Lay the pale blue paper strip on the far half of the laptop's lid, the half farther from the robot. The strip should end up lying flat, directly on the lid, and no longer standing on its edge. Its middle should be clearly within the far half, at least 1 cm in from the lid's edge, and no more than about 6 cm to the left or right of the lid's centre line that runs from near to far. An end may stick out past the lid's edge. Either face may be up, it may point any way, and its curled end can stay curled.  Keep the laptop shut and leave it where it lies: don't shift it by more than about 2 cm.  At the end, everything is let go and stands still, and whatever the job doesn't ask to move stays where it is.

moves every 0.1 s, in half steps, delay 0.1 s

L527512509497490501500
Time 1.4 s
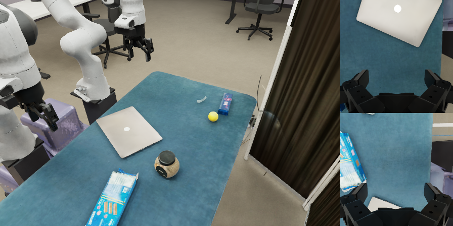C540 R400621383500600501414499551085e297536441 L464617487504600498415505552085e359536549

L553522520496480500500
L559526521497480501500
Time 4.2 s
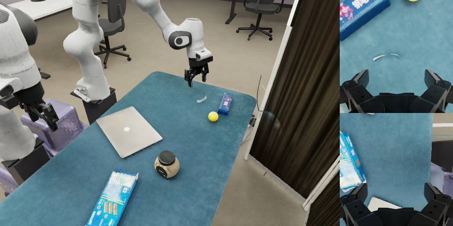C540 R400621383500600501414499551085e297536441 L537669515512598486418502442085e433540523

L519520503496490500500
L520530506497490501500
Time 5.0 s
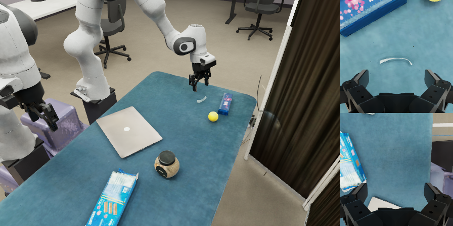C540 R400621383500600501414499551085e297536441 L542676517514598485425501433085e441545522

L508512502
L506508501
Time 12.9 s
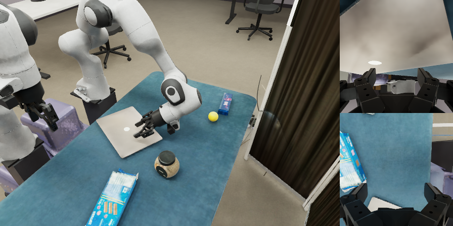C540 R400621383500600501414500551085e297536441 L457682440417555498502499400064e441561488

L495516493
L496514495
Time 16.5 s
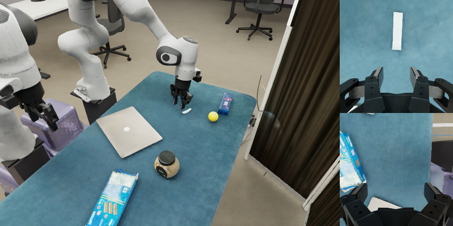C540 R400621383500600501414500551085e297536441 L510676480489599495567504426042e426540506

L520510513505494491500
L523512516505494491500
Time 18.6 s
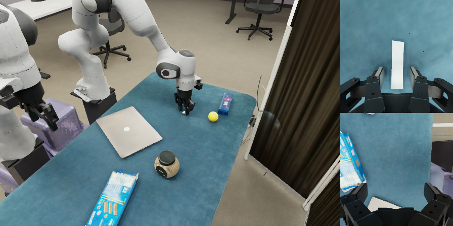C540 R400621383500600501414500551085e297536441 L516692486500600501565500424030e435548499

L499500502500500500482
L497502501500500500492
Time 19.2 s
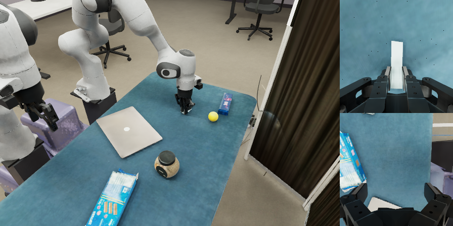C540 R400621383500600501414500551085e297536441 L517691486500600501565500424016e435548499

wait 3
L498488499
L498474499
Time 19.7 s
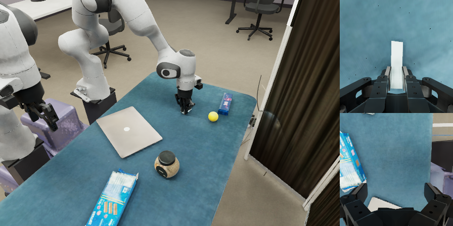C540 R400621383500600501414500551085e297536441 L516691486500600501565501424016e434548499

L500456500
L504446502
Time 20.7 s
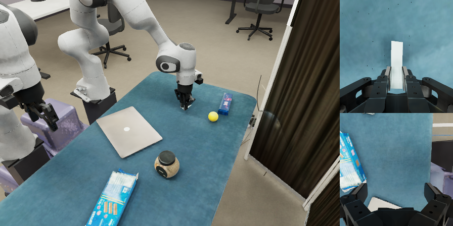C540 R400621383500600501414500551085e297536441 L516684486500600501565501424016e430544502

hold
hold
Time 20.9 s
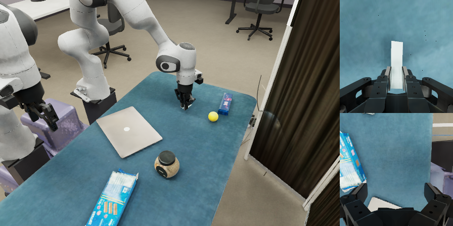C540 R400621383500600501414500551085e297536441 L516683486500600501565501424016e430544502

hold
L477498484497506501490
L453494465497510501490
L457494469500508500490
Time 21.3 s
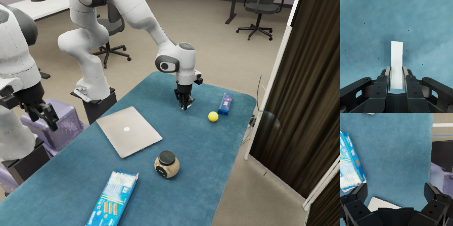C540 R400621383500600501414500551085e297536441 L512683483499600500562500421016e428543502

L461494471501508498490
L459496470501510498490
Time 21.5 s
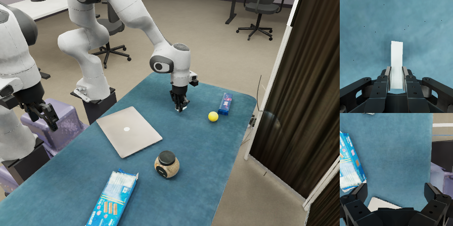C540 R400621383500600501414500551085e297536441 L509683480499600500560501420016e426541503

L448494462500510500490
L445494458501510498490
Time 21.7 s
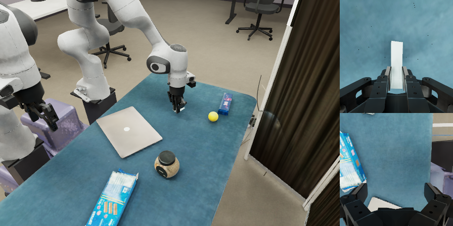C540 R400621383500600501414500551085e297536441 L502682476499600500557500418016e423540503

L449496463501510498490
L449496463501510498490
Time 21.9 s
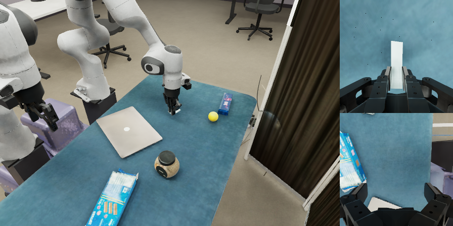C540 R400621383500600501414500551085e297536441 L498681472500600500553500415016e420538503

L446498461500510500490
L450498461500510500490
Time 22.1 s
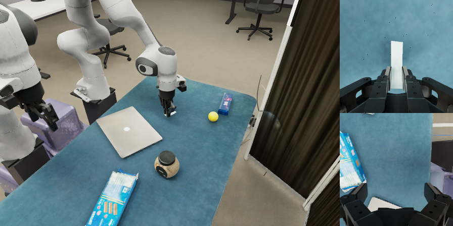C540 R400621383500600501414500551085e297536441 L492681468500600500550500413016e418537504

L450498461500510500490
L449498460501510498490
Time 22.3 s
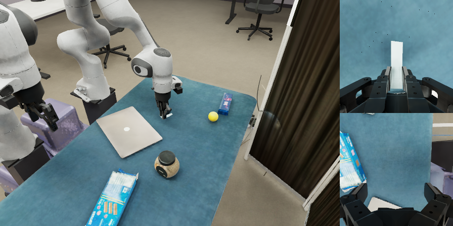C540 R400621383500600501414500551085e297536441 L487681463499600500546500411016e416537504

L448500462499510497490
L449500463498510499490
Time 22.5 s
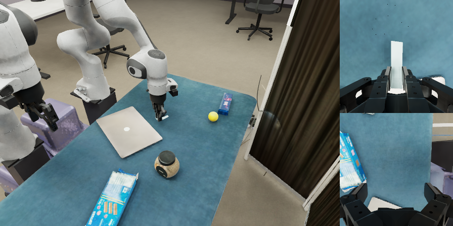C540 R400621383500600501414500551085e297536441 L481681459500600500543500410016e414536504

L448500462500510500490
L449500460500510500490
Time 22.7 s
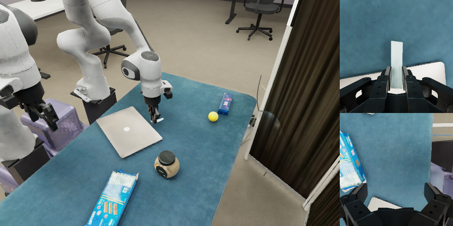C540 R400621383500600501414500551085e297536441 L476681456500600500540500408016e412535504

L449502460501510498490
L448504462500510500490
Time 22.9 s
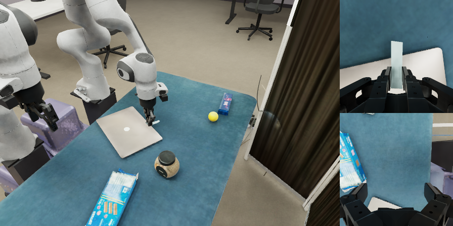C540 R400621383500600501414500551085e297536441 L470681451499600500536500407016e411535503

L450506461500512500490
L451504459500510500490
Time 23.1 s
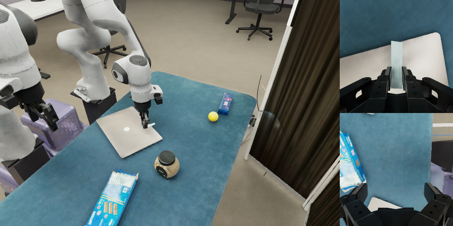C540 R400621383500600501414500551085e297536441 L465682448499600500531500405016e409535503

L456508464498508499490
L464512473499508497490
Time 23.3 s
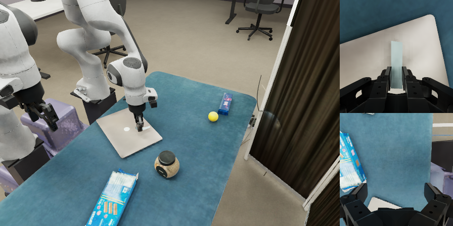C540 R400621383500600501414500551085e297536441 L460682443499600500528500404016e408535502

L471512478
L474510480500504500490
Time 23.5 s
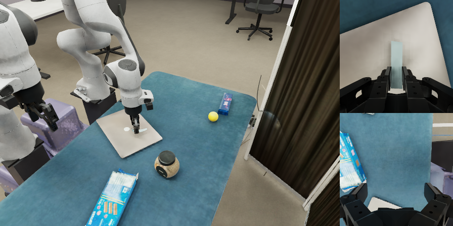C540 R400621383500600501414500551085e297536441 L457683441500600499526499404016e407535501

L483506485
L490510488
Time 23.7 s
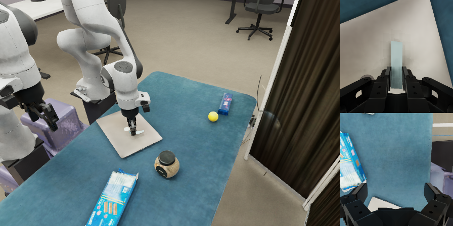C540 R400621383500600501414500551085e297536441 L455684440500600499525500403016e407536500

L492512489500502500490
L492512489
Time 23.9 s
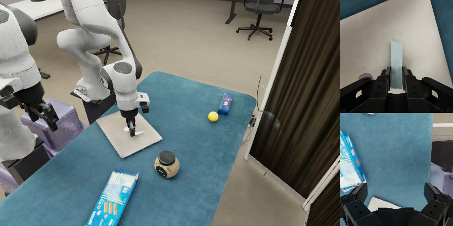C540 R400621383500600501414500551085e297536441 L454685439500600500525500403016e407536499

L492510489
L491510491
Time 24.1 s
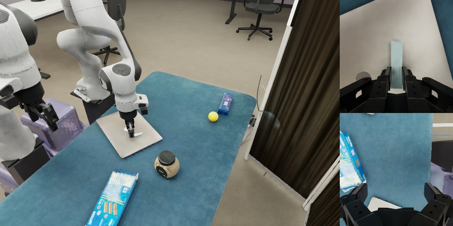C540 R400621383500600501414500551085e297536441 L453686438500600500524500403016e407537498

L491512491
L495508493
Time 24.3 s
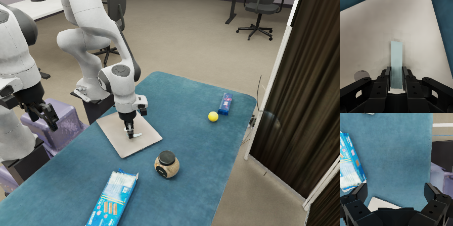C540 R400621383500600501414500551085e297536441 L452687438500600500524500403016e407537497

L500504496
hold
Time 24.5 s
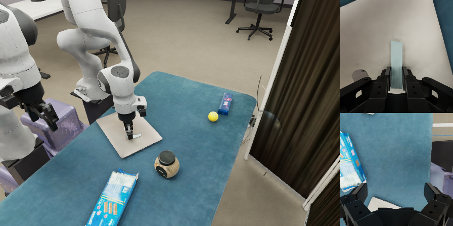C540 R400621383500600501414500551085e297536441 L452687437500600500524500403016e407537496

hold
hold
L501502498500500500526
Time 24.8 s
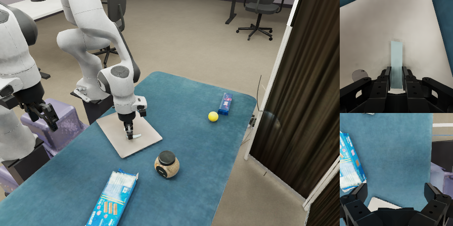C540 R400621383500600501414500551085e297536441 L452687437500600499524500403016e407537496

L501502498500500500526
L501500498500500500526
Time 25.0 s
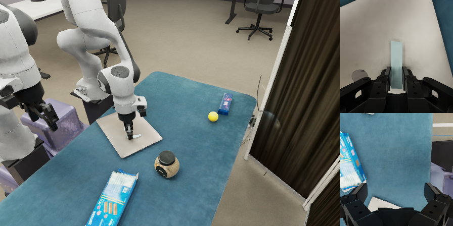C540 R400621383500600501414500551085e297536441 L452687437500600500524500403026e407537496

L498500499500500500517
L498500499500500500508
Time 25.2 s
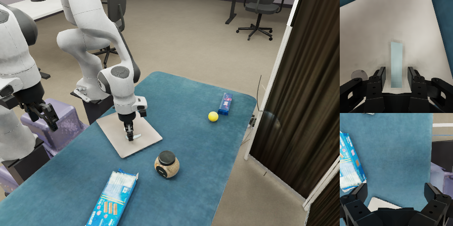C540 R400621383500600501414500551085e297536441 L452687437500600499524500403043e407537496

hold
hold
